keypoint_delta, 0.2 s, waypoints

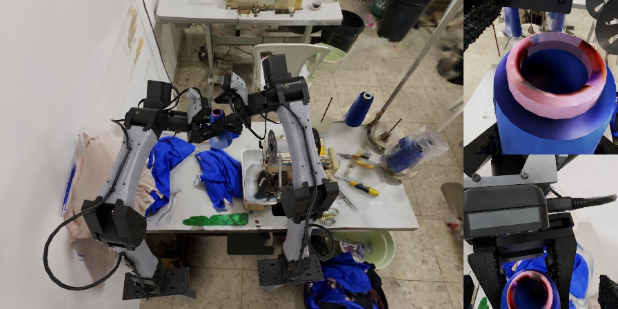R -49 542 465, -94 35 4, 5 2 100, 89. L -49 598 463, 92 35 15, 17 -4 -98, 48. Camera 946, -1 85 52, 100 2 0

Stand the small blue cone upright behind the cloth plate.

R534475503490492516507490523 L488506509492503544506500458
